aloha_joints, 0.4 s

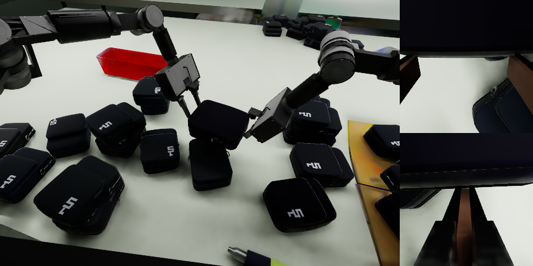R joints 9 75 -3 -90 94 64 11, 552 -97 167, 19 40 -89, 91 -43 1, 0. L joints -20 87 31 -51 32 -76 -100, 638 87 184, -16 -37 -91, -91 42 -1, 61. Torso joints 474. Base. Head 6 47. Camera 132 8 612, 68 8 -73, 11 -99 0
[-0.347, 1.512, 0.537, -0.883, 0.557, -1.331, -1.744, 0.83, 0.164, 1.305, -0.048, -1.579, 1.635, 1.111, 0.198, 0.00, 0.474, 0.000, 0.000, 0.000, 0.105, 0.820]

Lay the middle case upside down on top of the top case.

[-0.338, 1.527, 0.543, -0.863, 0.559, -1.344, -1.725, 0.82, 0.166, 1.320, -0.053, -1.577, 1.626, 1.113, 0.230, 0.00, 0.474, 0.000, 0.000, 0.012, 0.105, 0.820]
